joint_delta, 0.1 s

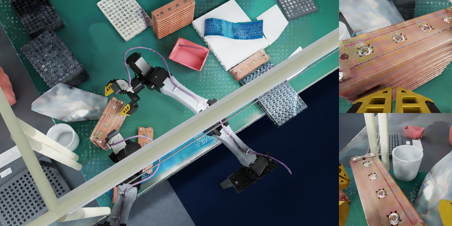R joints 20 151 147 -40 -68 -44, 507 41 186, -7 96 -26, 100 8 3, 89. L joints -39 97 51 12 -39 -22, 401 116 133, 90 8 -43, 9 -100 -1, 0. Camera 58 72 1349, 25 -16 -96, -53 -85 0

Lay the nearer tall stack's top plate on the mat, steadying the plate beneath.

R504507486533496508501 L499501498504501501500
